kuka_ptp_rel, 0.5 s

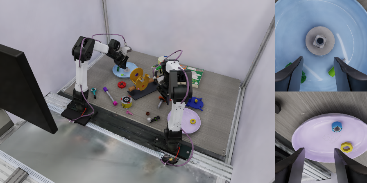R joints 29 95 73 -71 0 -31, 230 -198 115, -3 -2 -100, 87 -50 -1, 41. L joints 0 109 71 -11 20 24, 466 259 71, 61 -35 -71, -51 -86 -1, 39. Camera -623 -412 1006, 65 33 -69, 45 -89 0

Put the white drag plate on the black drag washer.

R: PTP_REL {A1 -7.76, A2 0.13, A3 -6.47, A4 5.52, A5 -0.04, A6 -0.61}
R: GRIP(39.8)
L: GRIP(38.4)
